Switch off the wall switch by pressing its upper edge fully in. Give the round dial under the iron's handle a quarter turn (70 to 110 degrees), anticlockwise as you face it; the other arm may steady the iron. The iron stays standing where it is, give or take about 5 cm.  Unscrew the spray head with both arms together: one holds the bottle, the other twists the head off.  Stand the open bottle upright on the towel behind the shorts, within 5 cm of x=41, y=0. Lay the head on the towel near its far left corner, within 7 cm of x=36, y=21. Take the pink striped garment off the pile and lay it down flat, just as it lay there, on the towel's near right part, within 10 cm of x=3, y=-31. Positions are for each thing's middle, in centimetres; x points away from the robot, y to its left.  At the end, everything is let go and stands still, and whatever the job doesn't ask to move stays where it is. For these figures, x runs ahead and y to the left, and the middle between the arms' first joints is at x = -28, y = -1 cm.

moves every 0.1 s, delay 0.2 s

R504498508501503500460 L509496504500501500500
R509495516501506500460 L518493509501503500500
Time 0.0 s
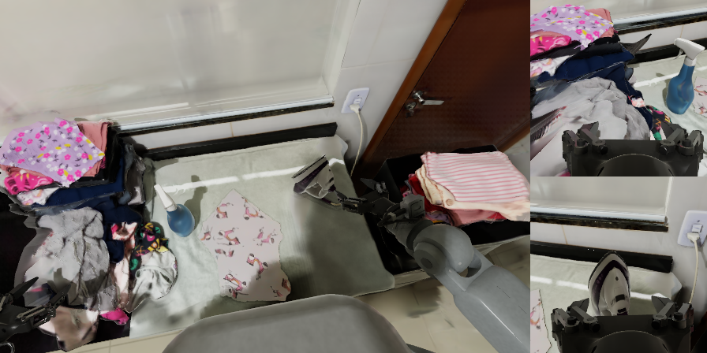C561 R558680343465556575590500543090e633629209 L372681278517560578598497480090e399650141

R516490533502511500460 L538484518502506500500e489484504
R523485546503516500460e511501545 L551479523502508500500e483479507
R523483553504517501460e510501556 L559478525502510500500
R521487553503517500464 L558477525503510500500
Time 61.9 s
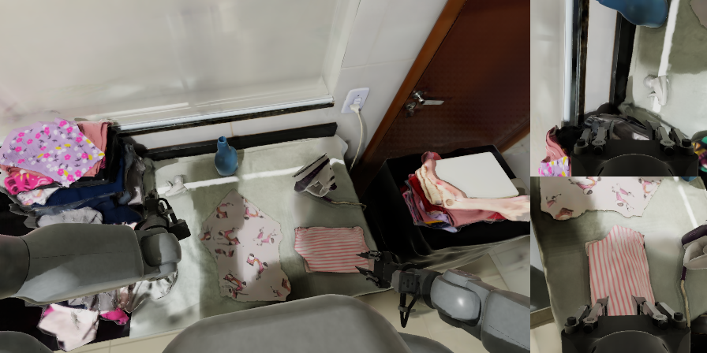C561 R567712295468586540510462592034e609569218 L422688338467560573523580444048e414563259

hold
hold
hold
hold
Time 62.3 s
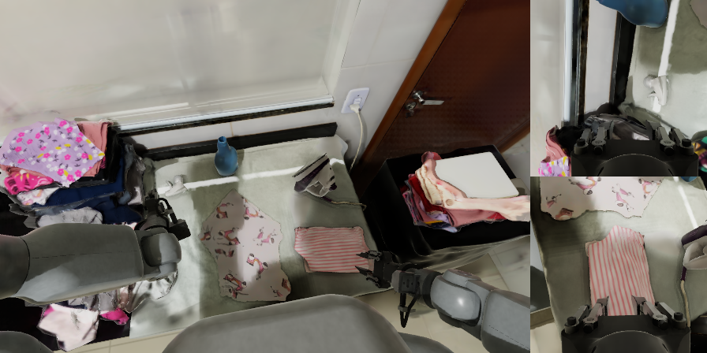C561 R567712295468586540510461592034e609569217 L422688338467560573523580444048e414563259

hold
hold
hold
hold
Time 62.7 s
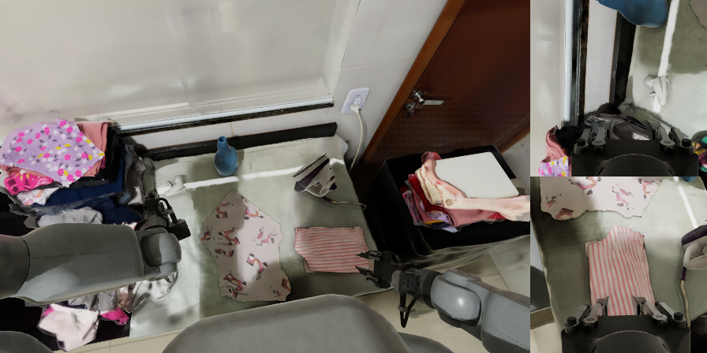C561 R567712295468586540510462592034e609569217 L422688338467560573523580444048e414563259

done
